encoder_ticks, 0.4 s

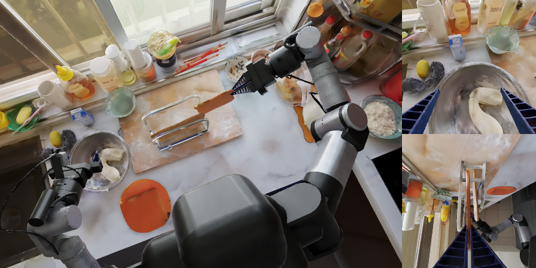R joints -51 -64 27 -53 -128 95 -7, 419 -253 230, 3 82 -57, -100 0 -5, 6. L joints -2 29 23 -125 48 74 101, 435 323 164, 77 -22 -60, -25 -97 2, 103. Camera 132 -9 1065, 22 -10 -97, -39 -92 0
1465,1316,2350,1448,595,3126,1973,6,2024,2382,2315,627,2595,2886,3195,103

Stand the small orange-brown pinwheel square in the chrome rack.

1480,1332,2373,1418,556,3086,1973,0,2024,2382,2315,627,2595,2886,3195,103
